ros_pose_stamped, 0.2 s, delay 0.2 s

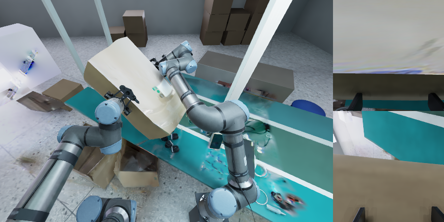R 731 37 438, -9 81 -57, -31 -57 -76, 88. L 456 183 459, 78 14 -60, -37 -68 -64, 88. Camera -92 -45 989, 66 -3 -75, -5 -100 -1
right_pose: {position: {x: 0.7315, y: 0.0373, z: 0.4378}, orientation: {x: -0.879, y: 0.120, z: 0.110, w: 0.448}}
right_gripper: {position: 0.0876}
left_pose: {position: {x: 0.4564, y: 0.1826, z: 0.4594}, orientation: {x: -0.833, y: 0.327, z: -0.379, w: 0.235}}
left_gripper: {position: 0.0876}

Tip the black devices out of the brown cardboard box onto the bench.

right_pose: {position: {x: 0.7315, y: 0.0504, z: 0.4340}, orientation: {x: -0.887, y: 0.164, z: 0.108, w: 0.418}}
left_pose: {position: {x: 0.4726, y: 0.2144, z: 0.4542}, orientation: {x: -0.836, y: 0.349, z: -0.382, w: 0.182}}
